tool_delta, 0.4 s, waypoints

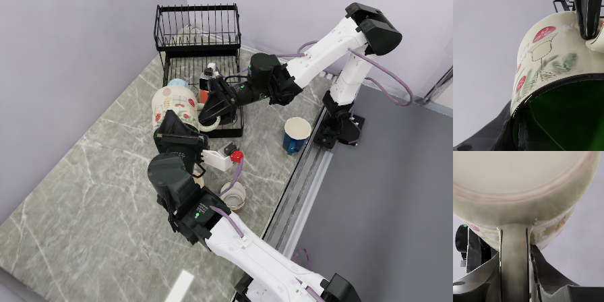R -62 548 410, -89 -11 -45, -8 99 -8, 13. L -116 491 372, 11 0 99, 0 100 0, 7. Camera 862, -1 86 51, 100 1 0

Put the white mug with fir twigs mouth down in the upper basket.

R495489505504499496487 L502502500500501496493
